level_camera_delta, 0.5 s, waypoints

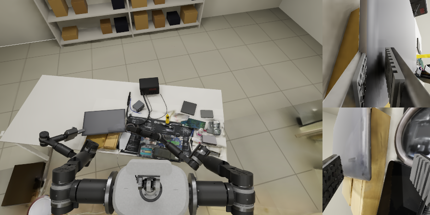R -270 1349 649, -80 44 41, 50 86 6, 60. L -654 1326 630, 65 50 58, 57 -82 7, 15. Camera 1428, 0 84 54, 100 0 0

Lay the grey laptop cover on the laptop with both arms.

R495504499499500500501 L516501490500501501485
